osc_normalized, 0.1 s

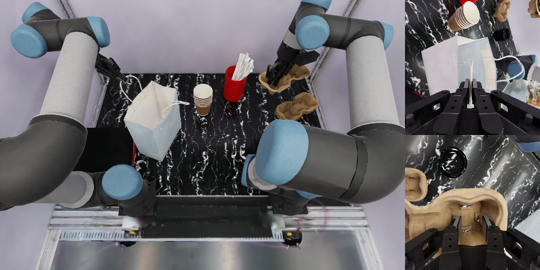R 346 -229 309, -15 20 -97, -54 80 25, 32. L 328 320 353, -15 -67 -73, -41 -63 66, 4. Camera -263 40 941, 52 0 -86, -1 -100 0

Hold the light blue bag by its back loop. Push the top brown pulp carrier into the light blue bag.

[-0.076, 0.151, 0.034, 0.000, -0.001, 0.072, -0.08, 0.000, 0.000, 0.000, 0.000, 0.000, 0.000, 1.00]
